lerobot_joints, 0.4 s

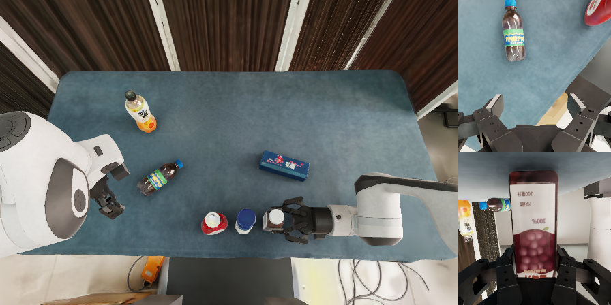R joints -60 37 30 -144 53 104 -31, 325 -159 94, 0 100 -3, -100 0 3, 45. L joints 29 -34 -27 -155 -18 122 25, 360 258 251, 0 0 -100, -81 -58 0, 83. Camera 213 -26 863, 39 0 -92, 1 -100 0
{"right_j1.pos": -59.5, "right_j2.pos": 36.8, "right_j3.pos": 29.7, "right_j4.pos": -144.2, "right_j5.pos": 52.6, "right_j6.pos": 104.2, "right_j7.pos": -30.9, "right_grip.pos": 53, "left_j1.pos": 29.1, "left_j2.pos": -34.3, "left_j3.pos": -27.4, "left_j4.pos": -154.9, "left_j5.pos": -17.8, "left_j6.pos": 122.4, "left_j7.pos": 25.0, "left_grip.pos": 97}

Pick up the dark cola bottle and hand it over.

{"right_j1.pos": -60.2, "right_j2.pos": 37.2, "right_j3.pos": 29.8, "right_j4.pos": -145.0, "right_j5.pos": 52.5, "right_j6.pos": 103.1, "right_j7.pos": -33.0, "right_grip.pos": 82, "left_j1.pos": 31.2, "left_j2.pos": -21.8, "left_j3.pos": -33.1, "left_j4.pos": -151.7, "left_j5.pos": -15.8, "left_j6.pos": 132.0, "left_j7.pos": 18.9, "left_grip.pos": 93}
